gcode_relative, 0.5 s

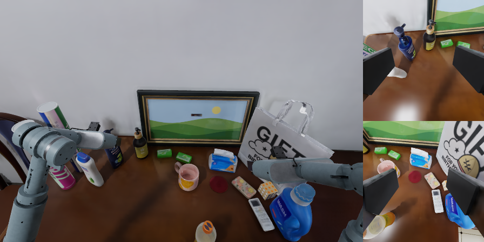R 596 -264 337, 64 6 -77, 9 -100 0, 73. L 695 275 336, 66 -5 -75, -8 -100 0, 88. Base. Head 0 40. Camera 257 0 802, 77 0 -64, 1 -100 1

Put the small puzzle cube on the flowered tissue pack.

T1 G91 G1 X0.0 Y0.0 Z0.0 A0.0 B0.0 C0.0 S72.7
M100 (base) 8.4 -0.5 0.0
